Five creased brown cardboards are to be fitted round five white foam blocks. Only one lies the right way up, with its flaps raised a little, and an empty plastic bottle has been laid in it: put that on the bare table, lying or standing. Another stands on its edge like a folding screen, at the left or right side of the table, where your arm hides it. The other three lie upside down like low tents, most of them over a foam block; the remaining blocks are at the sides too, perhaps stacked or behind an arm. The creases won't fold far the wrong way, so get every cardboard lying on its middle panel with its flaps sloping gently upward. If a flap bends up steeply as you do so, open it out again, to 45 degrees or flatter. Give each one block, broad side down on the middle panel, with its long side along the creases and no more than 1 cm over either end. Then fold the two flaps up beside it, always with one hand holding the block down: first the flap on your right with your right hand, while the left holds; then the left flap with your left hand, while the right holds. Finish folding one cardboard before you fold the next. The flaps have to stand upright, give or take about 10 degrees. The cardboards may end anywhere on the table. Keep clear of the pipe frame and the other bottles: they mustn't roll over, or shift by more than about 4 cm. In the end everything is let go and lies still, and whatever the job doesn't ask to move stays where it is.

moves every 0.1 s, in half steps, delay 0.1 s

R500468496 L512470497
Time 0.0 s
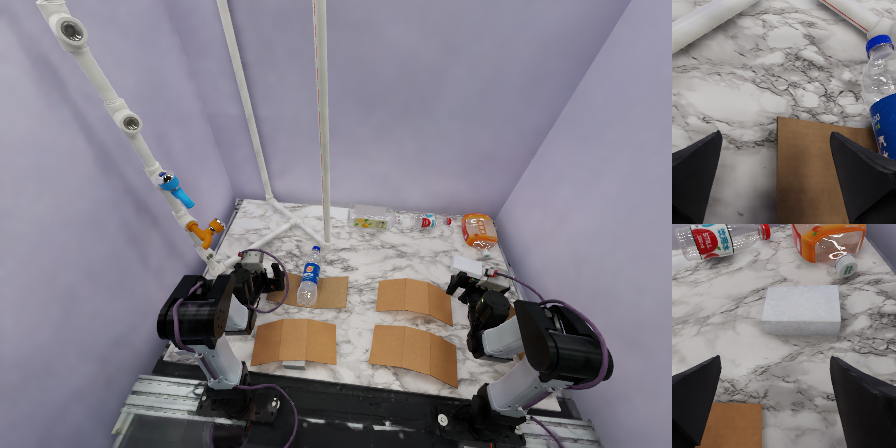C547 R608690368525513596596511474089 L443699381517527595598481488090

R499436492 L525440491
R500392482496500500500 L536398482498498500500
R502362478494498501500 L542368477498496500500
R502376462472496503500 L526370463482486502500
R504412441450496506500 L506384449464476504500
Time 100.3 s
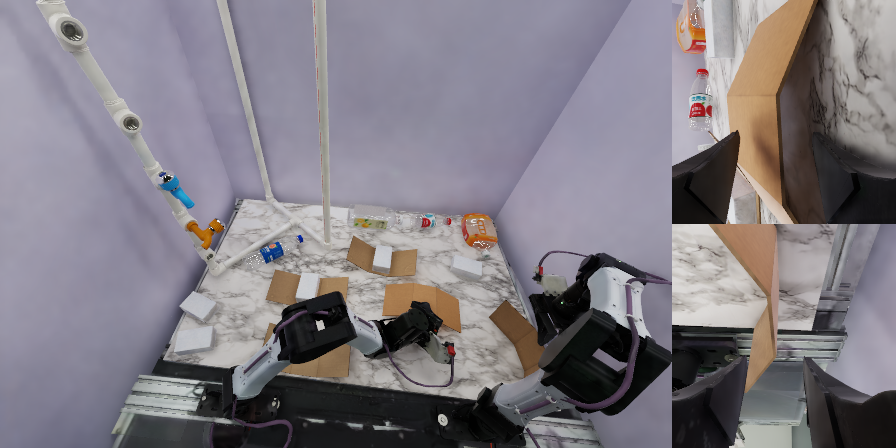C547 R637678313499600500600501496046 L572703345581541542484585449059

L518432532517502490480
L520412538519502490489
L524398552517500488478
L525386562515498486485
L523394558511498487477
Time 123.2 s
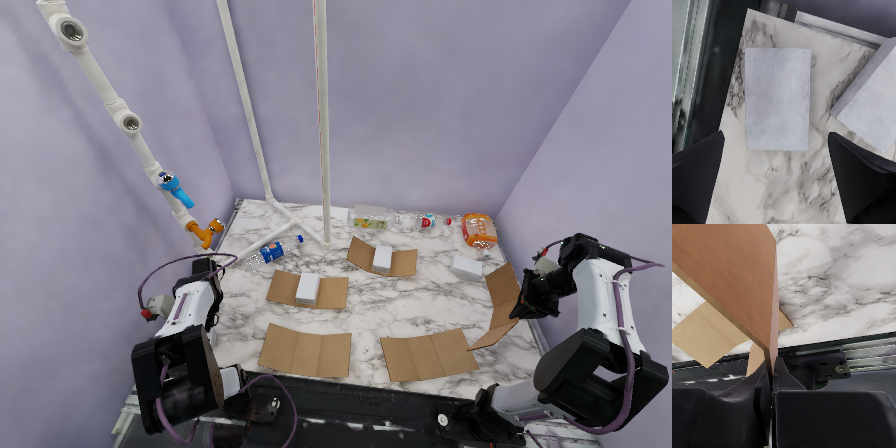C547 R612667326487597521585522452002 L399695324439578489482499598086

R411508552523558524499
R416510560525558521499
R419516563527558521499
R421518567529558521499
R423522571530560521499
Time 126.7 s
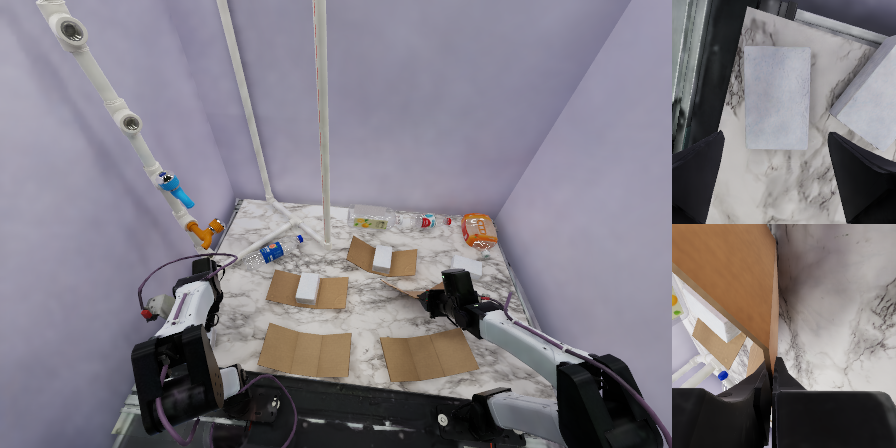C547 R567695353499577564503564423002 L399696325439579489482499598086

hold
hold
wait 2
R500498502500500500514 L496514498
R500496504500500500512 L492530497
R500508496500500500522 L488552497
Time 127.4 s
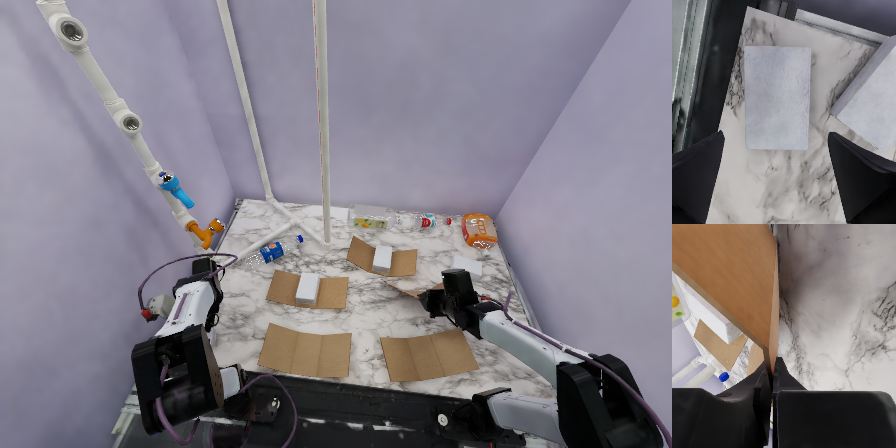C547 R567695354499577564502564423008 L399696324439579489482500598086

R501518490500500500512 L482564500
R500538478500500500517 L481558506504504502494
R501552472500500500509 L479548512506506503494
R499552472502500502513 L482528518508506503495
R500546480506500501508 L486514520508506503500
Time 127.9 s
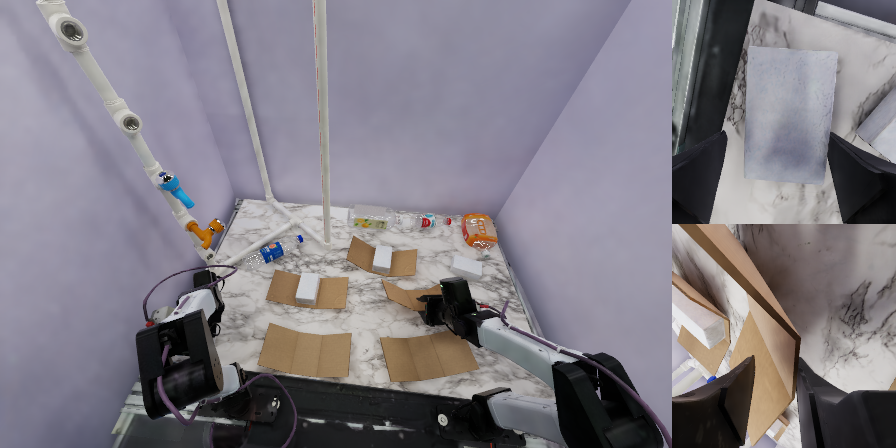C547 R567702349500578562503562422034 L398707321440579486480502598081

R500528482506500501505 L490504517506506501488
R498516480506500501500 L493500513504504502488
R499500476 L495500509502504500476
R499486472506502501500 L496500504502502500484
R503466473506500501500 L496486504502502500489
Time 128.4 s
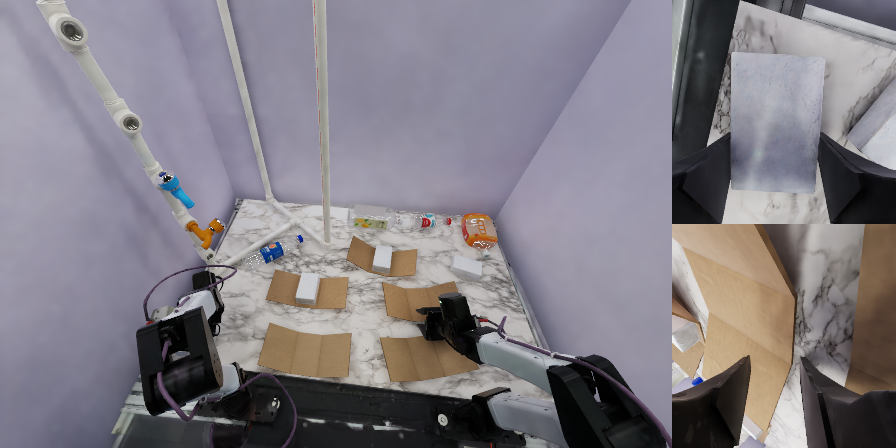C547 R567708343499578563503563422040 L396708323439579489482500598064

R507460471 L498472504502502500492
R518466480495488492500 L498446502500502500493
R525472487490476485500 L498422504502500500493
R531474507490462479500 L497428506
R529464523496448478500 L498450504
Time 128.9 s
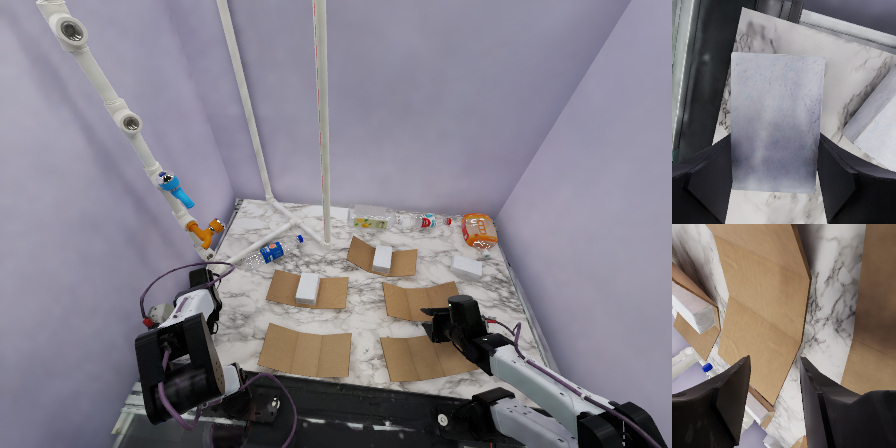C547 R569701340498575567507567426040 L396703324439579490483499598062

R524462532498438478500 L503476494
R517468530498432478500 L503486494
R515470528500428478506 L500486500
R515470528502428480506 L498484502
R506476517500442486505 L496484504
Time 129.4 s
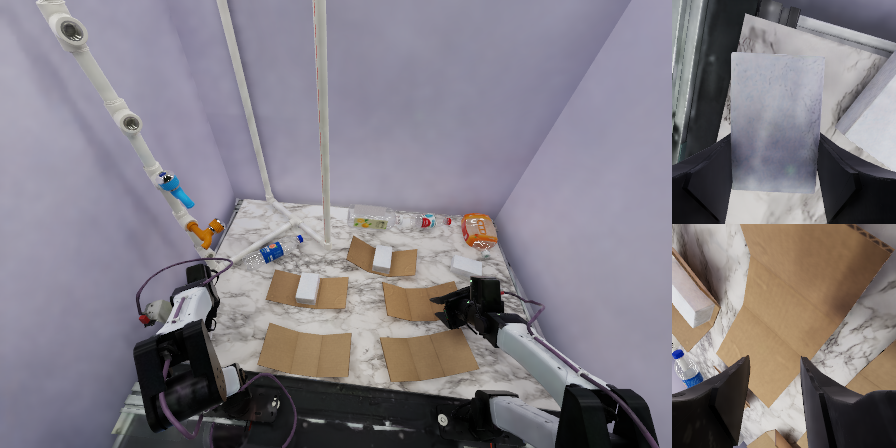C547 R578696347491576564534563430043 L396700323440579490483500598062

R506478517501446488506 L497488506
R504478514501450490506 L498492504
R508478519501454490500
R508480515503464494500
R503482512504468496506
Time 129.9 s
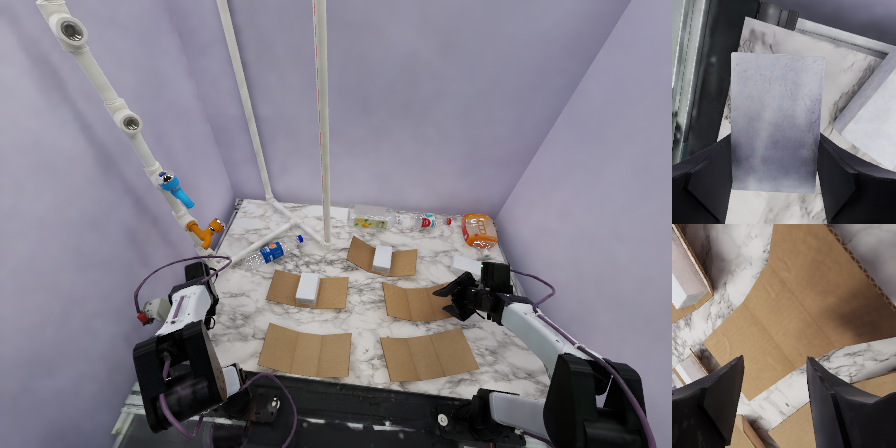C547 R581693351482578561556558442051 L396699324440579490482499598062

R503484508502470496506
R506482513502472496500
R506478517502472496500
R508480517502472498500
R506482513502474498500
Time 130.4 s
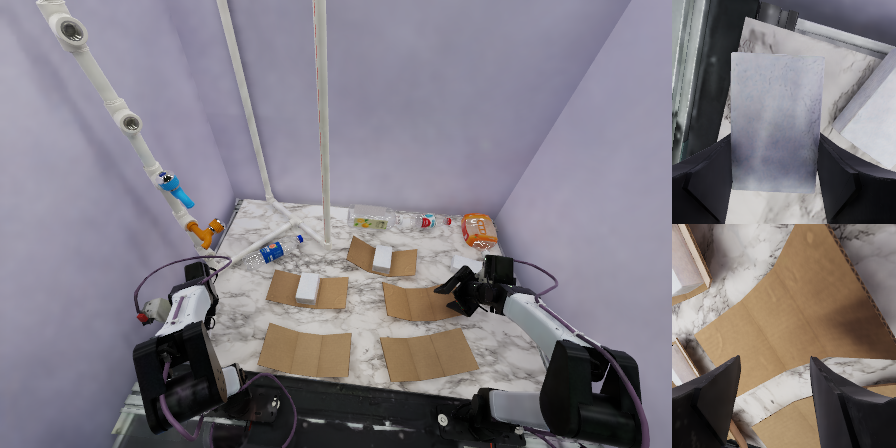C547 R583692353478578558566556450056 L396699324440579490482499598062

R503484508502480500500
R496486504500484502500
R496486504500488504500
R497484506501492506500
R497484506503492506500
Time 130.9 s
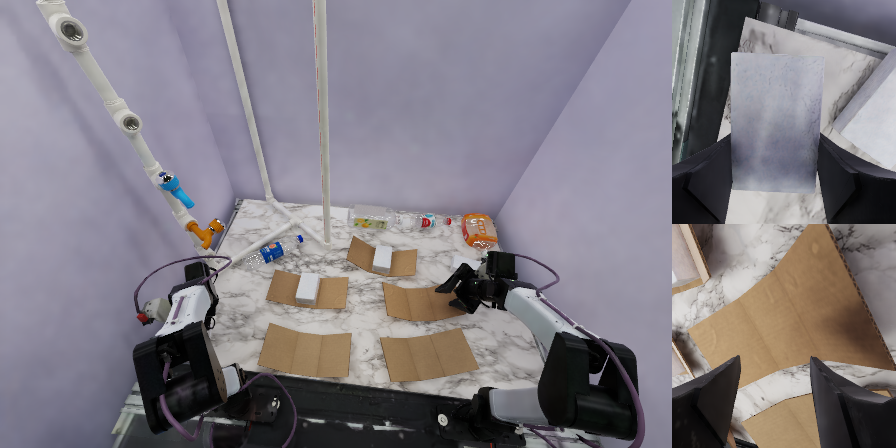C547 R584692354476579556571554455056 L396699324440579490482499598062

R497484506503494506500
R497486506502494504500
R496492504
R496498500
hold
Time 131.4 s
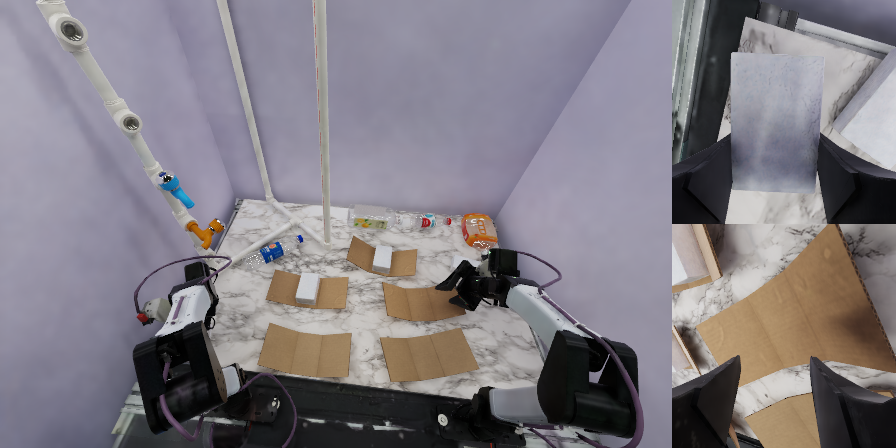C547 R584690355473578557571556458056 L396699324440579490482499598061

hold
hold
hold
R513496511501486494505
R525492523503472488505
R536488534502458484510
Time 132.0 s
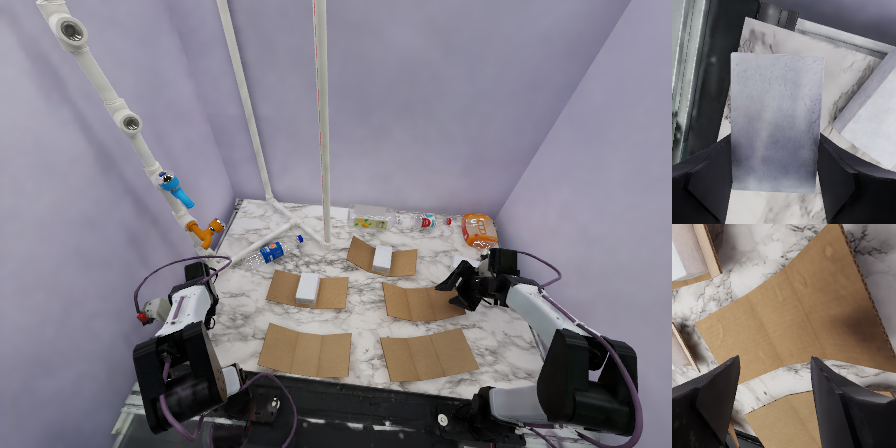C547 R584690355472578556573555459059 L396699324440579490482499598061

R536490534504448479506
R531494525502444480510
R528498519502440480506
R528500517502440480510
R530502517500440480506
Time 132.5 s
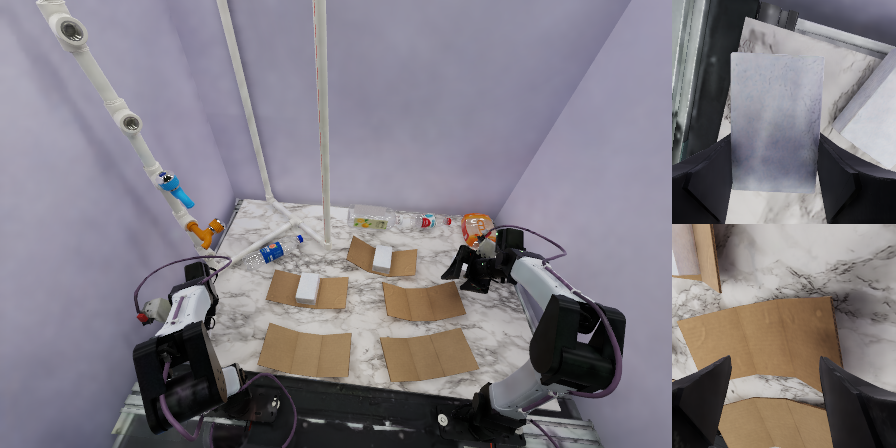C547 R593687365467580549587546483073 L396699324440579490482499598061

R530504515500440480509
R528506515500440480506
R528508513500440480509
R530508513500440480505
R530510513498442480505
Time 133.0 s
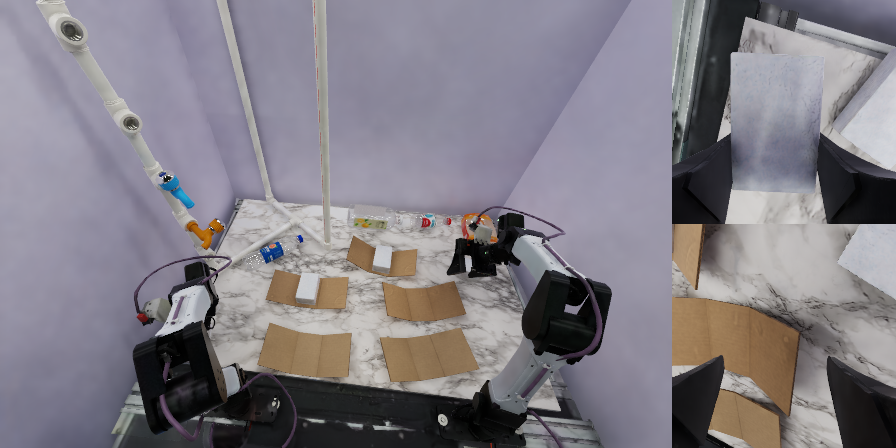C547 R600687372463584540593534515085 L396699324440579490482499598061

R532512513498442480500
R533514510498442480500
R535518510496442478500
R539520510495442476500
R539522510495444474500
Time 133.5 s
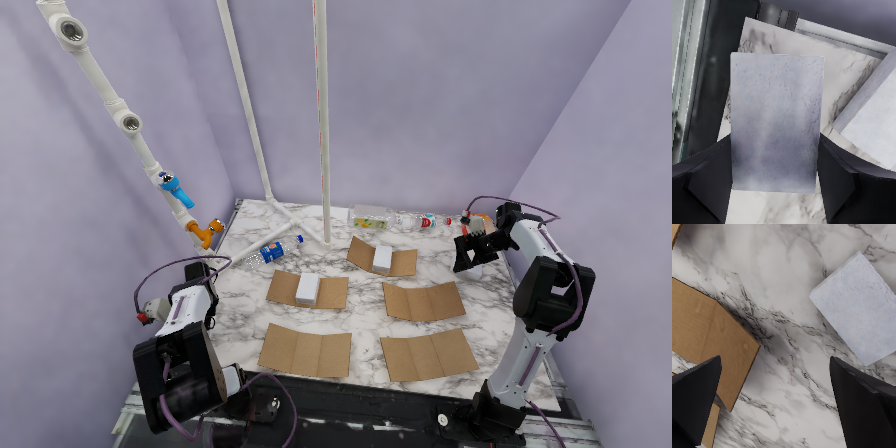C547 R606688380461587530586522547088 L396699324440579490482499598061

R539524508495444474500
R539524506493444475500
R539524508493442477500
R537526508493444477500
R526522495492458483500
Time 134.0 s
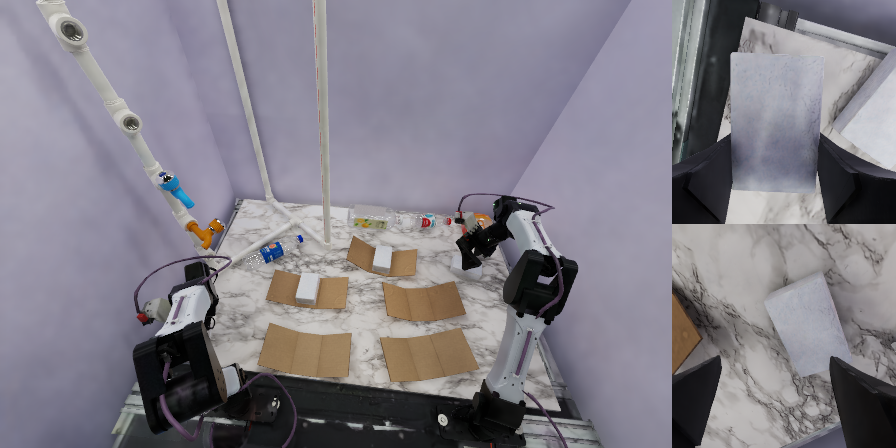C547 R614691388466592522568508573088 L396699324440579490482499598061

R521522492490462485500
R519518490490466485500
R520516498492468485500
R515518494490472487500
R511518491491476489500
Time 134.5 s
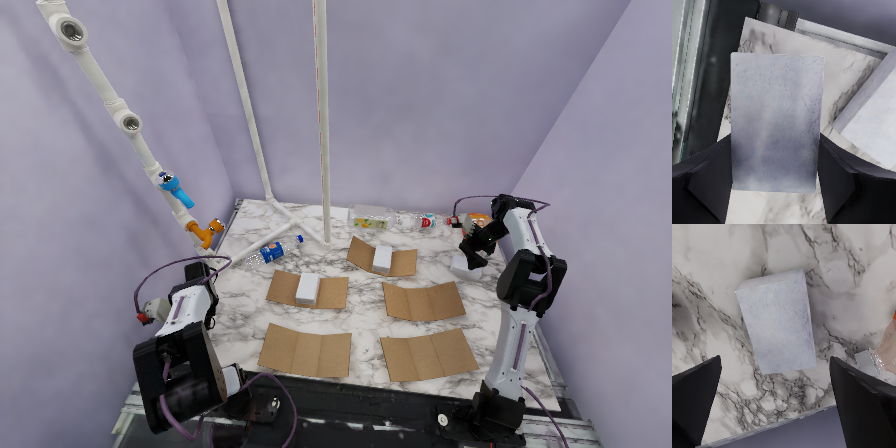C547 R619694391471594516552502586088 L396699324440579490482499598061

R511516491491478491500
R509516489491480491500
R509514493491480491500
R505514489489484493500
R502512486489490495500
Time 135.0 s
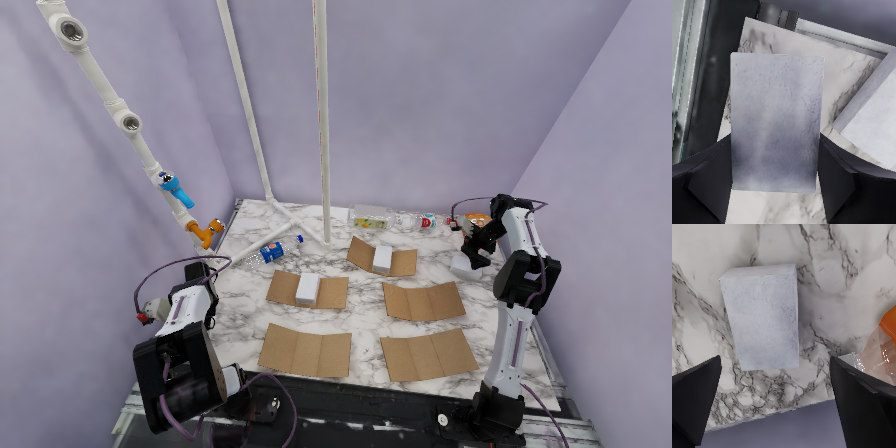C547 R622696394474596513541498591088 L396699324440579490482499598061

R500510480488494497500
R498508478490498497500
R496506480490498497500
R496508482490500499500
R496508482490500499500
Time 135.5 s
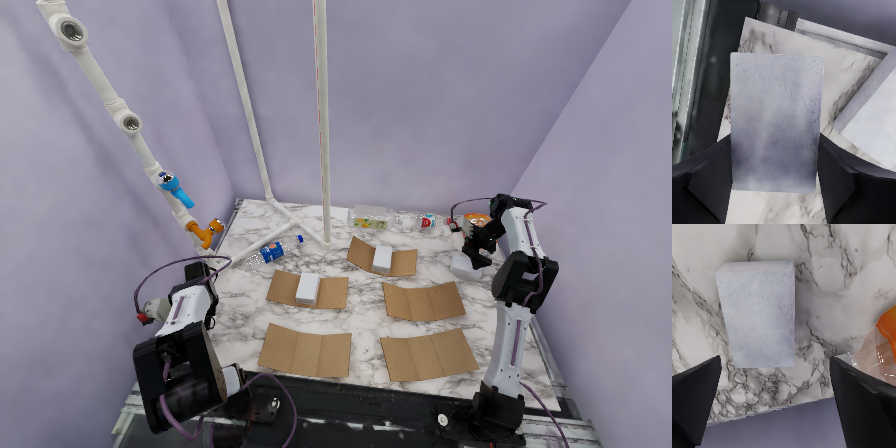C547 R623696394475596512538499592088 L396699324440579490482499598061

R498506484492500501500
R497506490
R498506496
R498506498
R500506498
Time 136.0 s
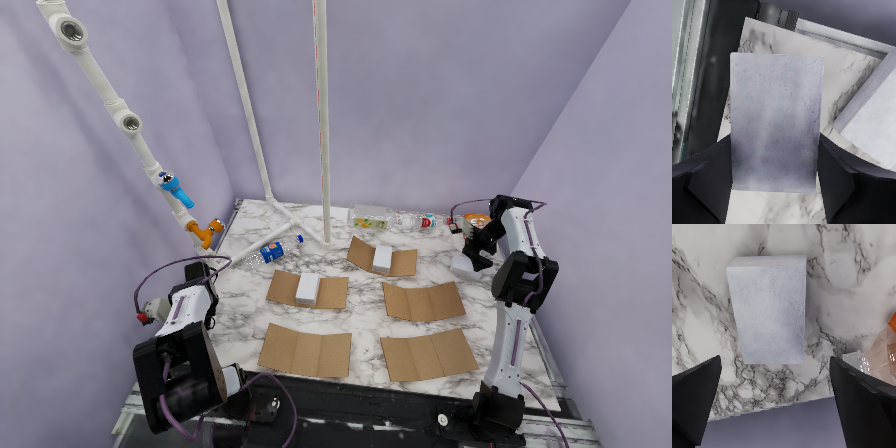C547 R623696391475597508538502592088 L396699324440579490482499598061

hold
hold
hold
L516482498500512500490
L532462496500522500490
L554438494500536502504
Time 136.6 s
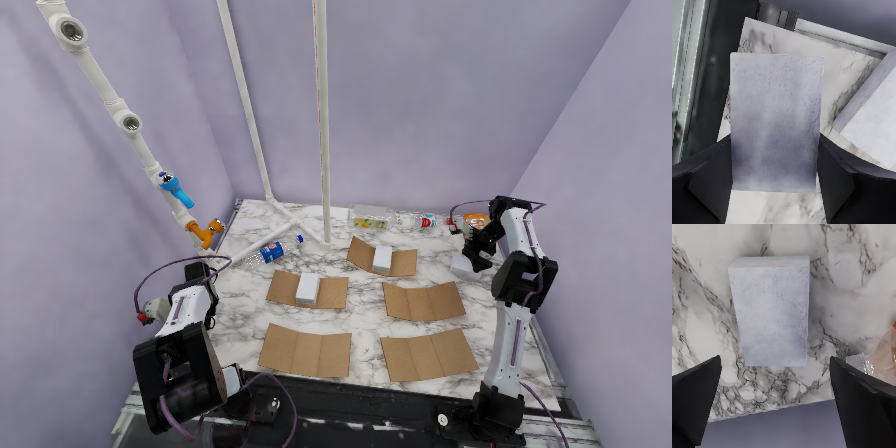C547 R623697391475597507538503592088 L397698324439579491483499599061

R500498504 L569424490498546500500
R498496504 L577426485494552499500
R498498504 L578436477490552499500
R500496504 L579450471486552498500
R500498504 L577460469486552500500
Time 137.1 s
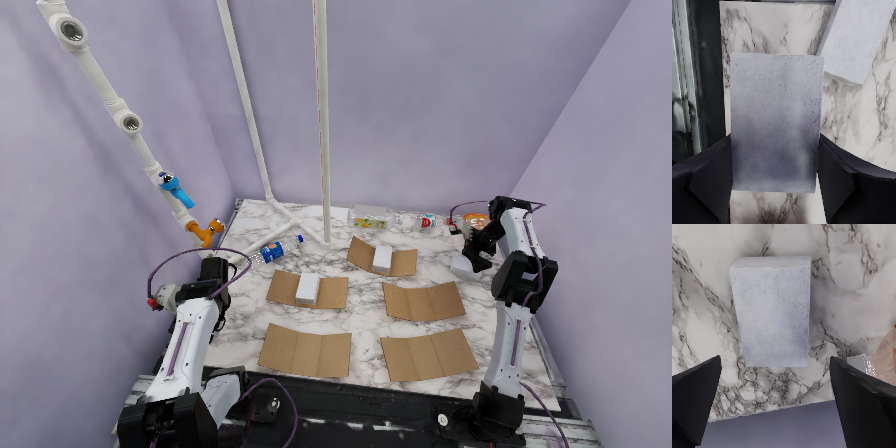C547 R623697391475597507538503592088 L410684325438577513513493599061

R500496504 L575466469488552499500
R500498504 L573472472490550501500
R500498504 L572478474492546501500
R500498504 L570482478492544503500
R500498504 L566488479494542503500
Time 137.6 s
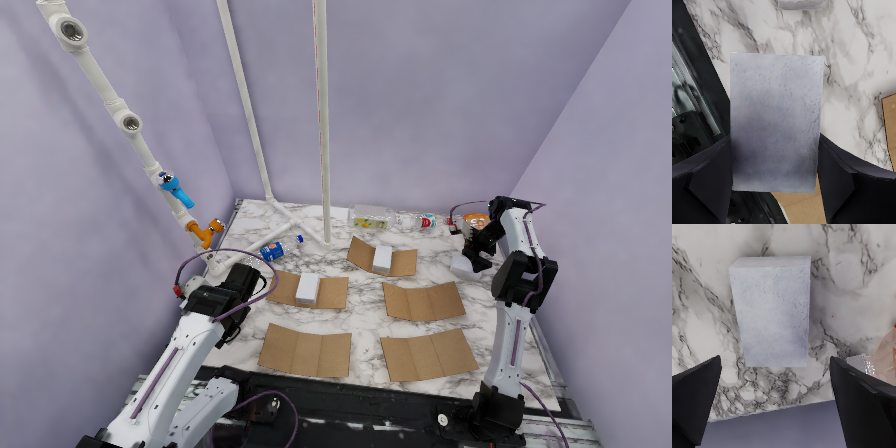C547 R623697391475597507538503592088 L426677323448579534550495587061

L564492481496542504500
L561498483499540506500
L561502485501540506500
L561506489501538506500
L562510493503540506500
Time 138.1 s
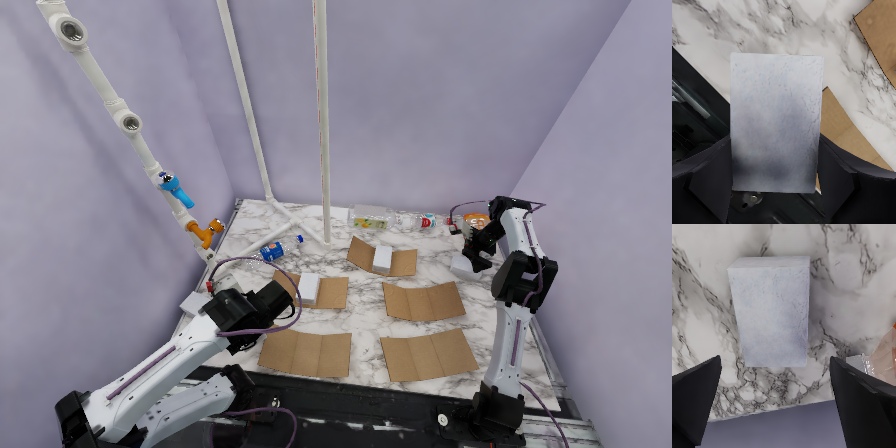C547 R623697391475597507538503592088 L442676320464580548577496564061

L564514495505540506500
L566518497505542506500
L570524498506544503500
L572530500506544501500
L574538500506546501500
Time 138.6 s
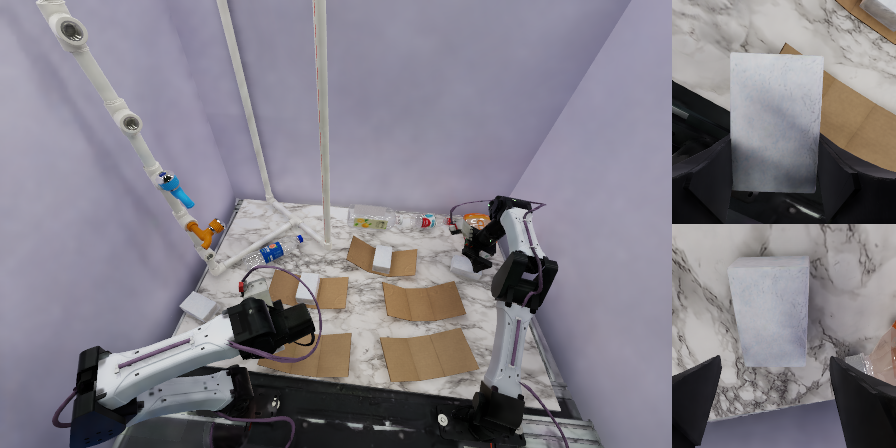C547 R623697391475597508538503592088 L456678317479580556592497538061

L570542500504548504500
L551534502505536506500
L547532503505534506500
L541528504505532506500
L538532500505532506500
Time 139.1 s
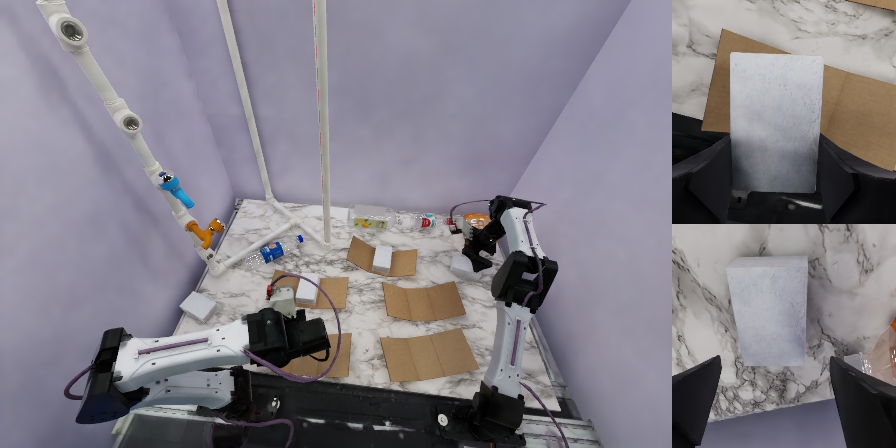C547 R623697391475597508538502592088 L468683316493580560599497515061

L534528500505528506500
L522524502502520504500
L518522502503518506500
L514522500503516506500
L514524498501516506500
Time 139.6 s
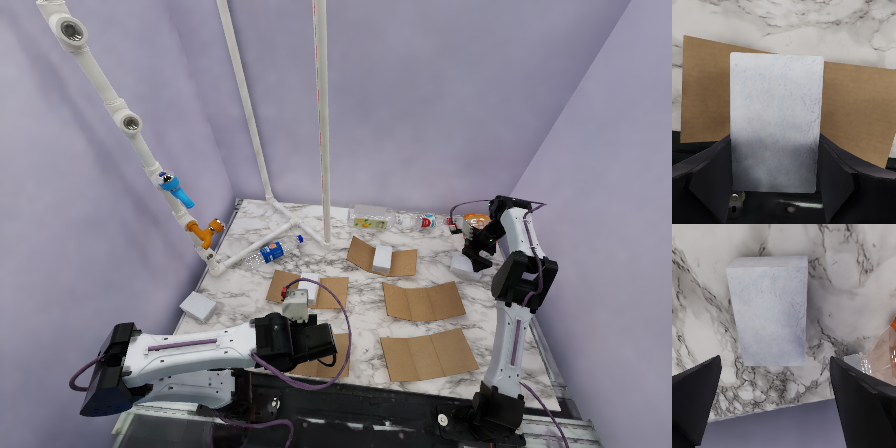C547 R623697391475597508538502592088 L474684316501579561600497503061

L516526498501518506500
L516526498501518506500
L514526496500516504500
L509524495500514504500
L504522496498510504500
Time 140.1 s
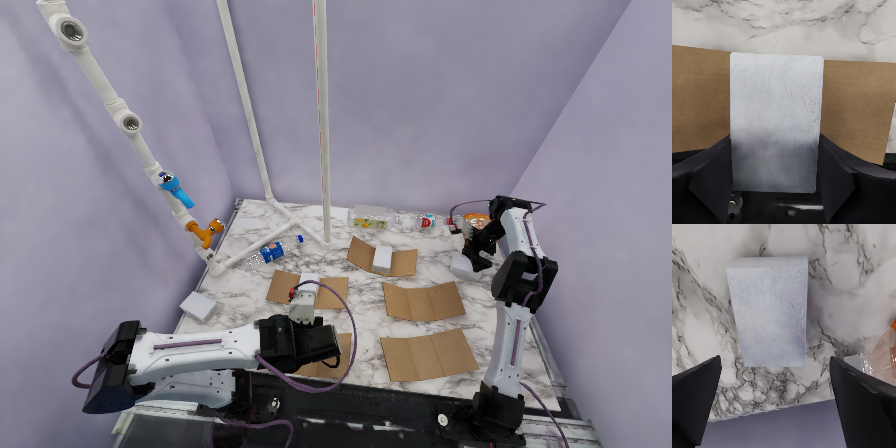C547 R623697391475596508538502592088 L477686316505578562600497495061

L502520496498508504500
L500520496498506504500
L498520496498504504500
L497520494498504504500
L497516494498504504500
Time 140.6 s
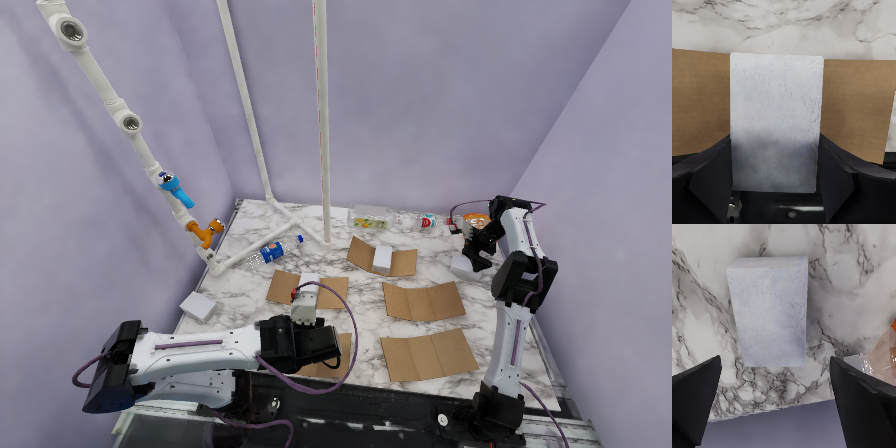C547 R623697391475596508538502592088 L478687316506578562600498493061

L500510496
L502504498
hold
hold
hold
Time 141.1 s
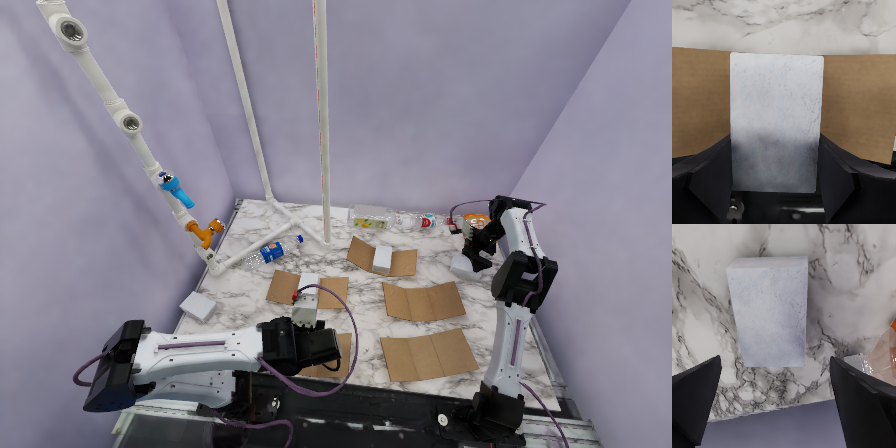C547 R623697391475596508538502592088 L478688316506579562600499492061

hold
L502514502
L504528502
L504548502
L506554501
L510544503
L515536504501498494500
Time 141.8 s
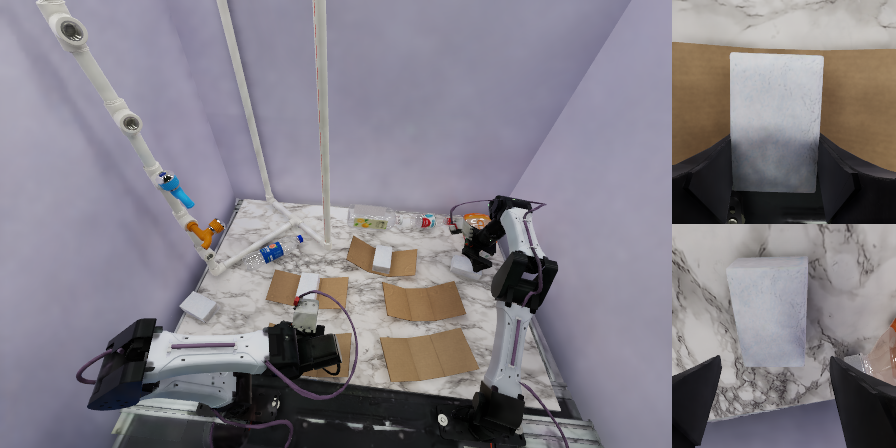C547 R623697391475596508538502592088 L477696315504579561600502491061

L517528504501498492500
L515526504501498494500
L510520503501498494500
L510516503501498494500
L508514503501498494500
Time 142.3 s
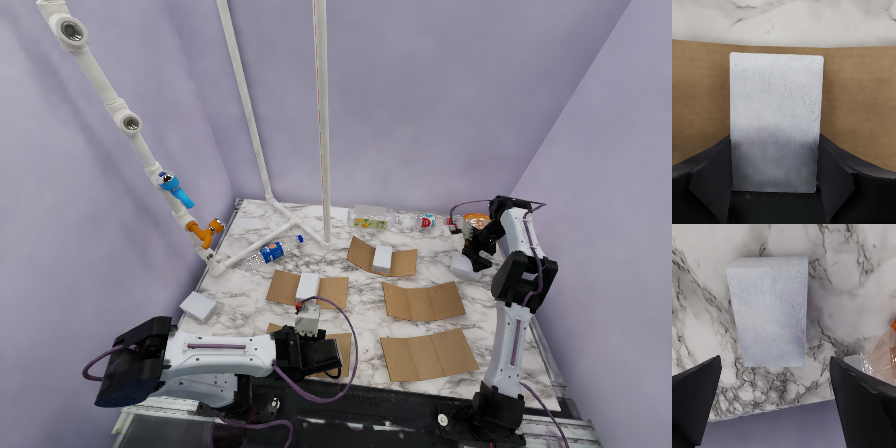C547 R623697391475596508538502592088 L478702315504579561600501491061

L506514503
L506514501
L504514502
L504508502
L504504502
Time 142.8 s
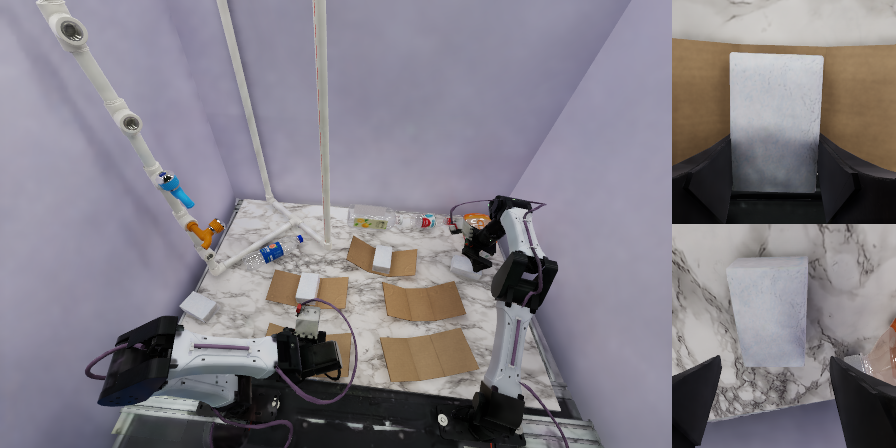C547 R623697391475596508538502592088 L478705315505579561600500491061

L506500503
L504498502
hold
hold
hold
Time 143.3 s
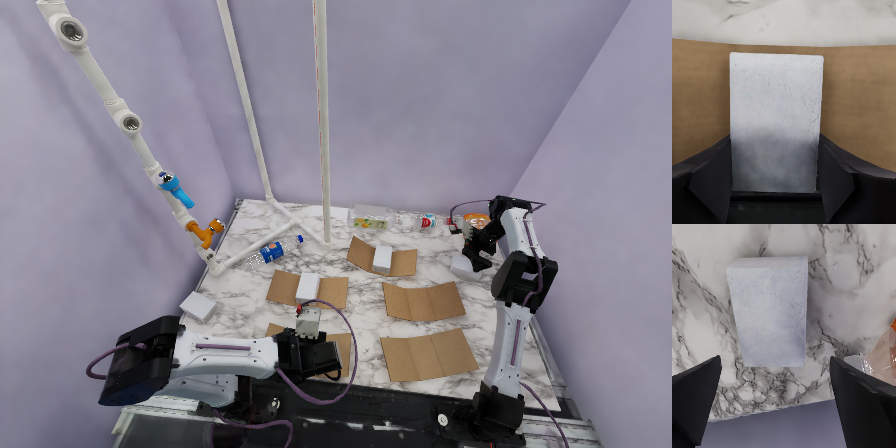C547 R623697391475596508538502592088 L478706316506579561600500491061

R498514498 L502498502500498500514
R494528499 L502496502500498500506
R492550497 L502490502502498500515
R489556495 L502484502502498498507
R490540503506500497500 L502460498502498498508
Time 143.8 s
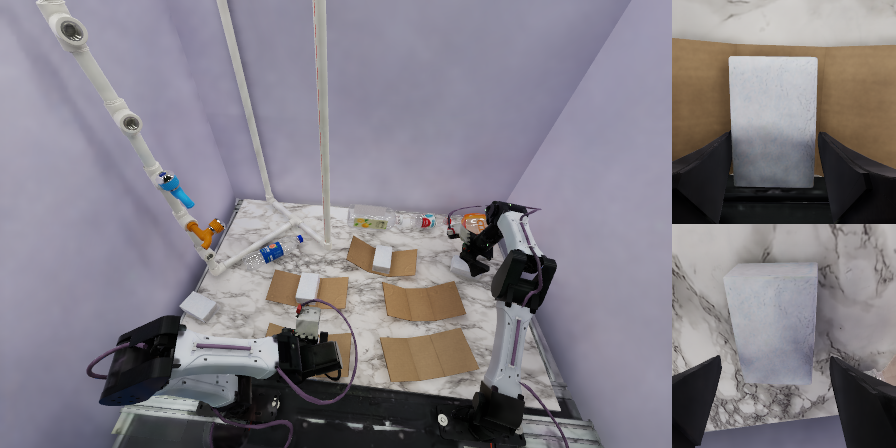C547 R622705390474596504538506592088 L478706315505579561600500492073

R491520511511500495500 L502434496
R494490519513500494500 L504412504504496498500
R500500500500500500500 L500500500500500500500
R500500500500500500500 L500500500500500500500
R502496498 L490518499
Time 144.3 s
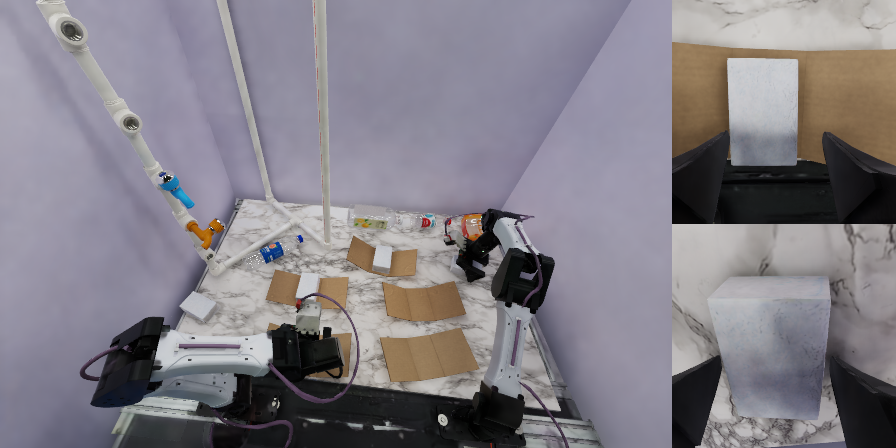C547 R622711390474596504538506592088 L480699315507579561600497492077

R500498496 L502494502
R497500492 L508488501
R497502490 L506488501
R497502490 L508488501
R493498489496500500478 L506468499502500496507
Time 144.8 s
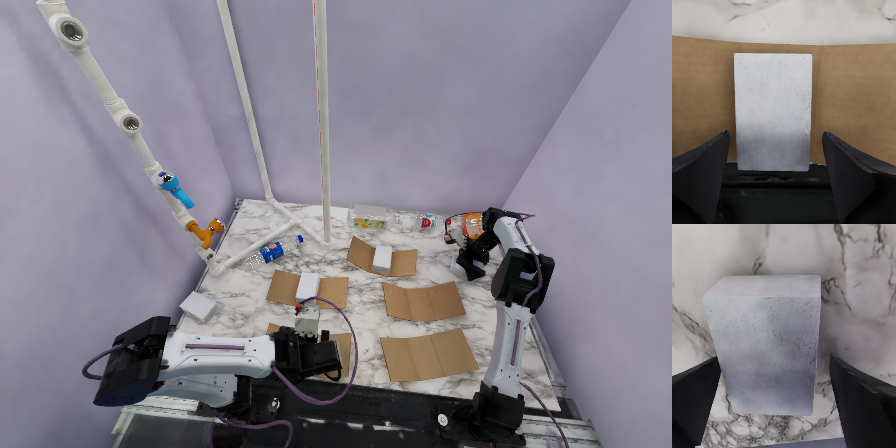C547 R622710391474596505538505592088 L478701315506579561600499492077

R489494491500500500478 L506450495502500498507
R487490491502502498487 L503432510504496498496
R487486491 L499426524506490499495
R488480497504502498490 L484448556510480501500
R490480499504502498488 L477466579516474502500
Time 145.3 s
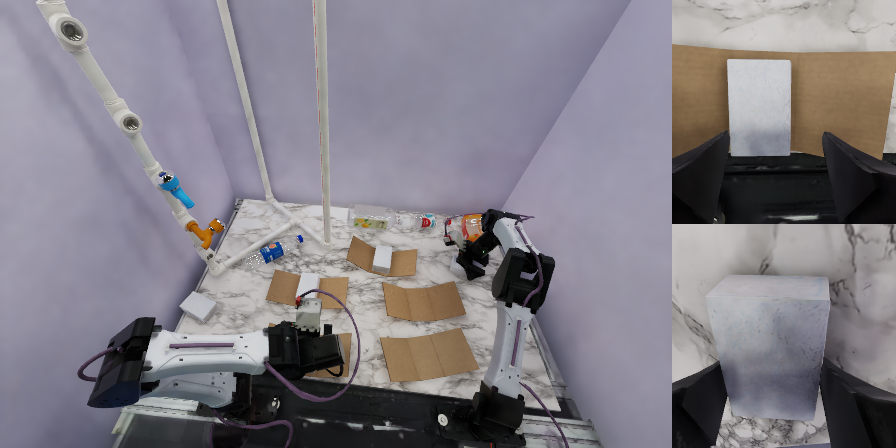C547 R622711390474596504538506592068 L482691316510578562600493493077

R490480499504502498490 L472482592519474504500
R490480499504502498491 L475488597523476504500
R490480497504502498492 L475492601526478501500
R490480497504502498492 L472496606527476503500
R492480499 L479500579523484504500
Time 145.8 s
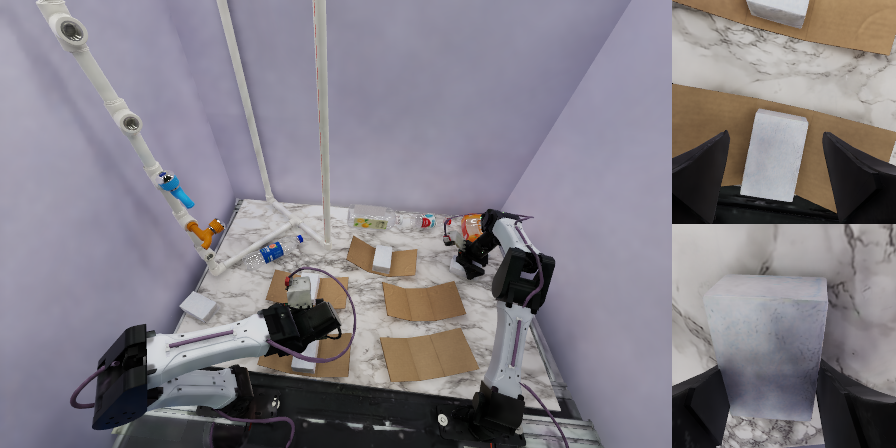C547 R621711389474596505538506592062 L476688331498573568599492512077

R498470504 L466508572521484508506
R505462508 L455514569521482510506
R509456505 L439516581521474510500
R509460505 L449512566519480510500
R509450505 L446512560519480510500
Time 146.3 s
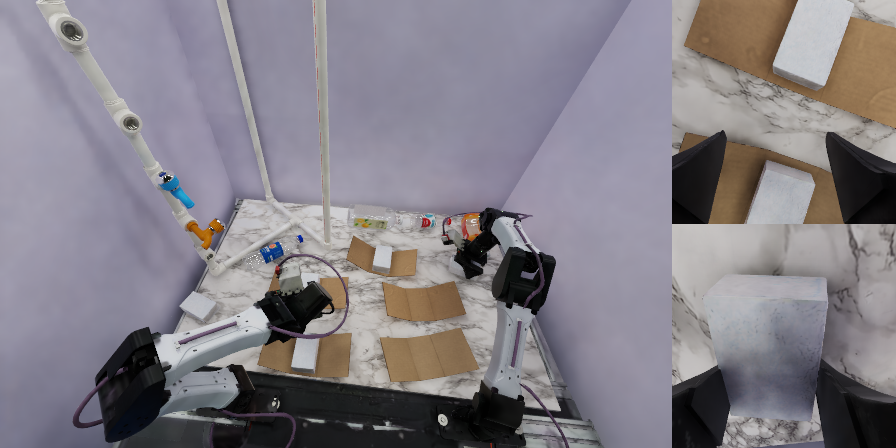C547 R619709389474596505538505592061 L469689344487566574596490526083

R508440503 L440512557519480512500
R508432501 L423516563521474512500
R506446497 L435512551517478512500
R505470489 L434512544517478512505
R502490486494500501490 L430508542517478512505
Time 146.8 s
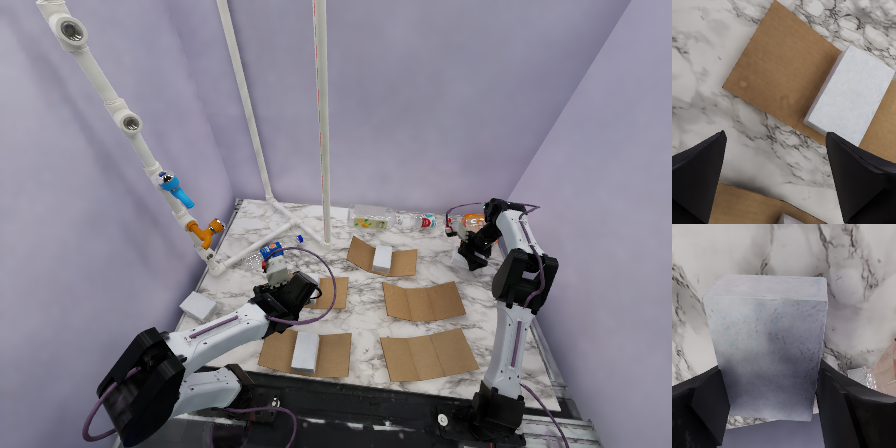C547 R620700391475596509538502592061 L458691353474559577592491538083

R505492489 L410514542518472514500
R505492493 L423512533514476515500
R506494495498500500504 L426508526514478515500
R506494499 L422506523516476514500
R506498499498500500490 L403510519516470516500
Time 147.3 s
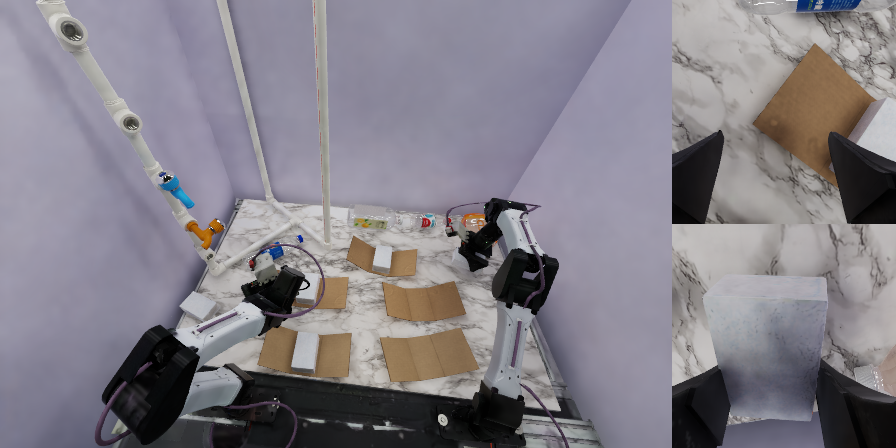C547 R620699390475596507538504592061 L446693359461552576586492550087

R506502499 L419510513512476515500
R504510498 L422504507512476515500
R502520496496500500504 L420500503514476515500
R500522496 L399504497514468519500
R500522496 L392506486510466521500
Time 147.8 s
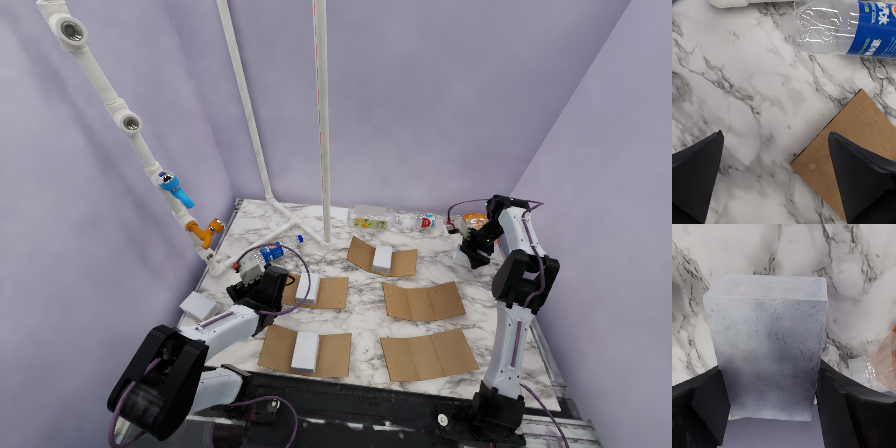C547 R620696390475596508538502592061 L432694361447545572578493563087

R500522498496500500490 L393502482510466521500
R502518500 L397496479512466519500
R502512504500500500504 L400494473512466519500
R502504504 L408494468510468519500
R502496504 L420492467508472517500
